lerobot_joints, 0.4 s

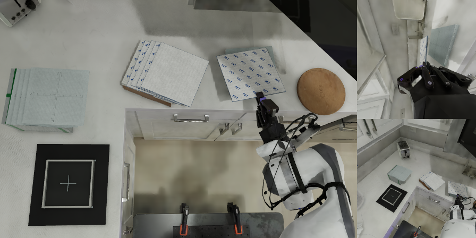R joints -17 -9 -4 -148 134 137 117, 573 -125 142, 97 16 -20, -20 -3 -98, 5. Camera 299 193 990, 23 -7 -97, -2 -100 6
{"j1.pos": -16.8, "j2.pos": -9.1, "j3.pos": -4.1, "j4.pos": -147.6, "j5.pos": 134.4, "j6.pos": 136.5, "j7.pos": 117.1, "grip.pos": 6}

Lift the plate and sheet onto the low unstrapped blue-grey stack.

{"j1.pos": -17.7, "j2.pos": -2.3, "j3.pos": -4.8, "j4.pos": -141.8, "j5.pos": 139.6, "j6.pos": 137.4, "j7.pos": 113.6, "grip.pos": 0}
